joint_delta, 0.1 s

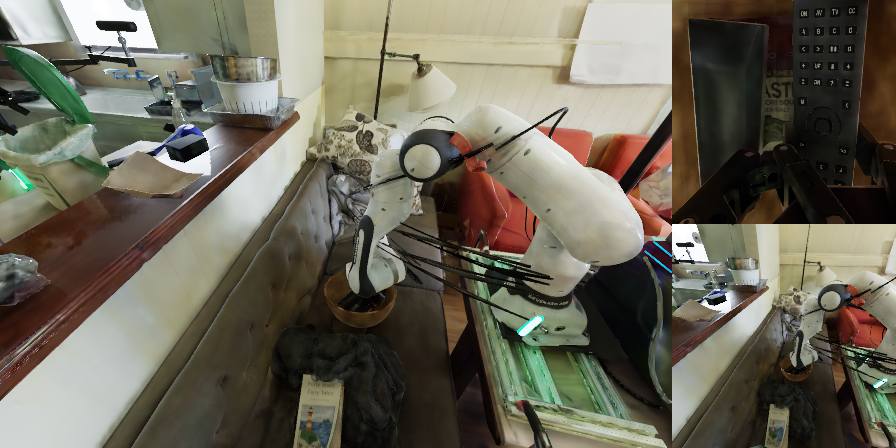R joints -16 63 4 -124 38 186 -110, 395 -133 93, -4 1 -100, -87 50 4, 44. Camera 397 518 980, 16 -77 -62, -98 -21 1

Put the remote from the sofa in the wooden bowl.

R482513516512491526488460
